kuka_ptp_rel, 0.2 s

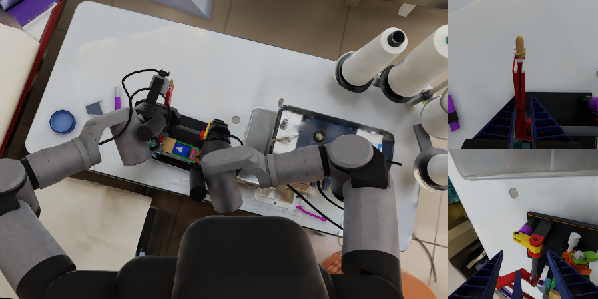R joints -71 -24 85 -104 -25 81 121, 379 36 116, 53 4 -85, -82 29 -50, 67. L joints -57 57 -74 -98 37 45 33, 465 160 89, 52 -19 -83, -33 -94 1, 21. Camera 145 -1 1159, 18 0 -98, 0 -100 0

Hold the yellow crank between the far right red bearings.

R: GRIP(67.9)
L: PTP_REL {A1 0.10, A2 1.71, A3 0.27, A4 -2.81, A5 -0.10, A6 0.99, A7 -0.79}
L: GRIP(22.0)
